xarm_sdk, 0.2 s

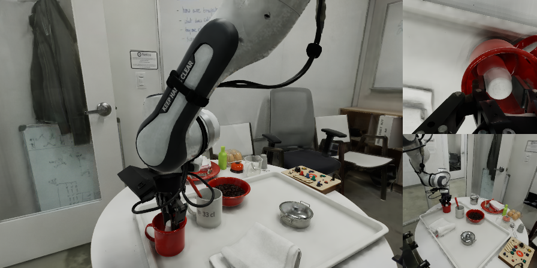R 587 326 75, 0 -2 -100, 98 18 -1, 34. Camera 127 475 446, 86 -45 -25, -47 -88 -1
arm.set_servo_cartesian([587.3, 325.6, 74.6, -179.5, 1.3, 100.3])
arm.set_gripper_position(347)

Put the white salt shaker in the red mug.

arm.set_servo_cartesian([590.7, 328.0, 74.6, -180.3, 0.2, 99.8])
arm.set_gripper_position(1)
